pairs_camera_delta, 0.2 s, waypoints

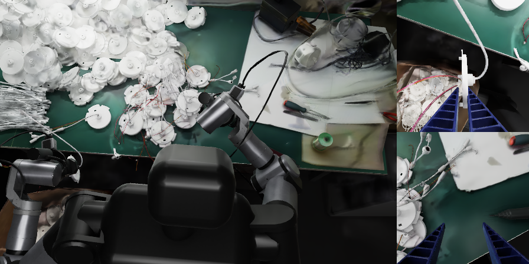R 114 -58 1263, 22 -6 97, 85 50 -16, 62. L -468 136 1228, -5 3 100, 96 -28 5, 15. Camera 1320, 1 -33 -94

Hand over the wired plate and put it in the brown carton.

R: position x=+24 y=+10 z=+7 rotation rx=+2.2 ry=+7.9 rz=+11.5 grip=+1 | L: position x=-34 y=+59 z=-7 rotation rx=-3.1 ry=-5.3 rz=-0.8 grip=-15
